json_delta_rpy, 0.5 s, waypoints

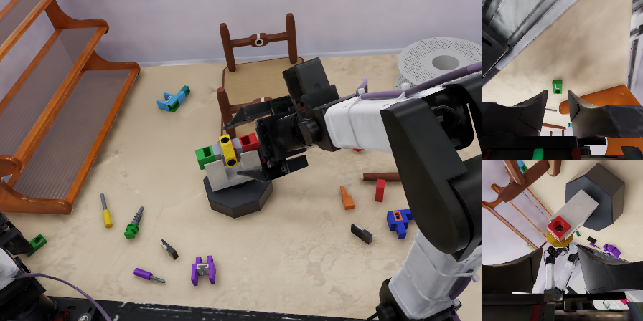R 279 -29 147, 36 71 -61, -65 -27 -71, 77. L 133 408 34, -1 -1 -100, 57 82 -1, 45. Camera -250 -196 701, 65 21 -73, 14 -98 -16

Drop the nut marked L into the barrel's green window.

{"right": {"position": {"x": 0.0, "y": 0.0, "z": 0.3}, "grip": 0.86}, "left": {"position": {"x": -4.1, "y": 0.1, "z": -5.1}, "rotation": {"roll": 0.0, "pitch": 0.0, "yaw": -0.2}, "grip": 0.51}}
